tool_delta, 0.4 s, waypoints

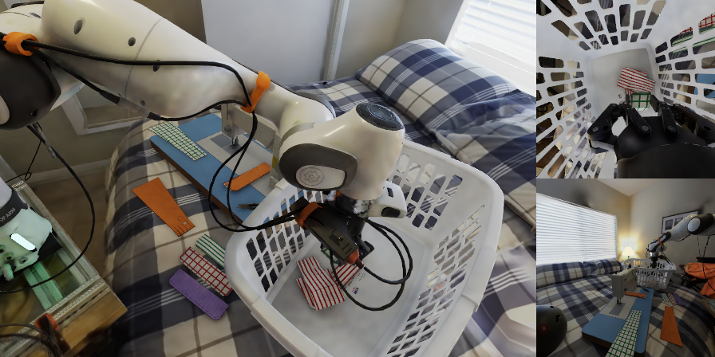R 156 549 330, -1 100 -3, -61 2 80, 47. Camera 732, 1 70 71, 100 -2 0

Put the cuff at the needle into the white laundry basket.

R488487554498497493489
